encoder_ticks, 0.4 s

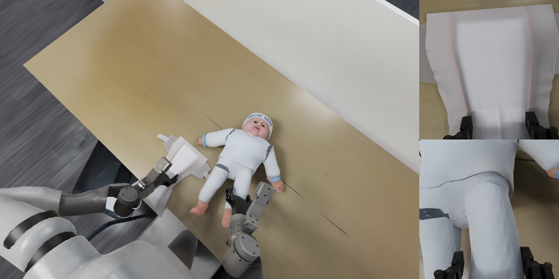R joints 10 25 -48 -127 92 42 -77, 337 -6 173, 51 30 -81, 23 -95 -20, 59. L joints 46 51 21 -123 -50 9 39, 228 258 20, 64 0 -77, 1 -100 0, 57. Camera 246 53 937, 21 18 -96, 67 -74 0
2163,2330,1502,607,3091,2526,1166,59,2571,2631,2292,644,1476,2148,2491,57

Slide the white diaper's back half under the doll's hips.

2163,2330,1502,607,3091,2526,1167,19,2582,2642,2282,632,1468,2148,2494,58
